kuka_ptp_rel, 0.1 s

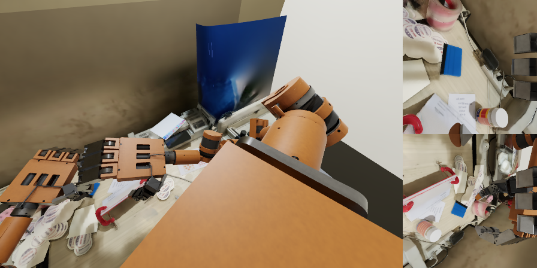R joints 119 -62 -134 -119 -21 1 50, 373 -13 328, 25 25 -94, -96 -4 -27, 88, tips -131 -41 141, -191 -138 125, -170 -170 123, -143 -195 110. L joints -103 -82 -73 96 -80 -33 -97, 574 85 240, 11 17 -98, 99 -4 11, 87, tips -133 49 137, -180 148 125, -155 177 124, -127 200 113. Torso joints 599. Base. Head -52 48. Camera 66 -48 783, 41 -51 -76, -78 -62 0

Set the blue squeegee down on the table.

R: GRIP(86.8)
L: GRIP(86.5)
SET_base({forward 5.0, left -0.2, turn_left -0.41})
